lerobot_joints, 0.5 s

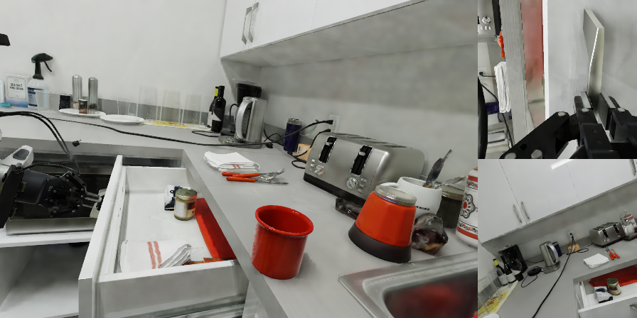R joints 28 46 9 -117 -96 104 73, 558 136 -79, 66 -69 -31, -21 23 -95, 15. Camera 124 -399 250, 91 32 -24, 37 -92 16
{"j1.pos": 27.7, "j2.pos": 46.5, "j3.pos": 8.6, "j4.pos": -117.3, "j5.pos": -96.4, "j6.pos": 103.8, "j7.pos": 73.2, "grip.pos": 17}

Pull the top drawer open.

{"j1.pos": 28.2, "j2.pos": 45.9, "j3.pos": 10.3, "j4.pos": -117.8, "j5.pos": -93.7, "j6.pos": 103.8, "j7.pos": 72.3, "grip.pos": 5}
